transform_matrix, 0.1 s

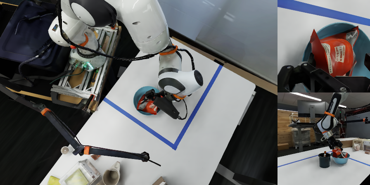R 396 -208 88, -46 -24 -85, -87 29 39, 88. Camera 376 -425 997, -7 29 -96, 97 23 0
matrix: -0.158 -0.873 -0.461 0.396 -0.926 0.293 -0.238 -0.208 0.343 0.389 -0.855 0.088; gripper: 0.088

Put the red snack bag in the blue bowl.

matrix: -0.163 -0.872 -0.462 0.404 -0.923 0.301 -0.241 -0.206 0.349 0.387 -0.853 0.121; gripper: 0.089
